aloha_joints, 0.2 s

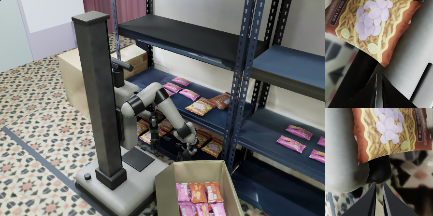R joints -15 46 -51 -73 0 15 -66, 242 -223 170, -44 43 -79, 82 -17 -55, 8. L joints -13 13 -56 -72 15 61 -41, 229 -37 177, -45 -43 -78, -62 -47 63, 7. Camera -892 -1052 1592, 63 53 -56, 65 -76 0
[-0.221, 0.227, -0.976, -1.261, 0.267, 1.063, -0.711, 0.08, -0.266, 0.806, -0.893, -1.271, 0.004, 0.259, -1.158, 0.09]

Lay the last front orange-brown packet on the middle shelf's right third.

[-0.200, 0.197, -0.967, -1.168, 0.218, 0.993, -0.732, 0.08, -0.237, 0.753, -0.870, -1.203, -0.039, 0.229, -1.147, 0.10]
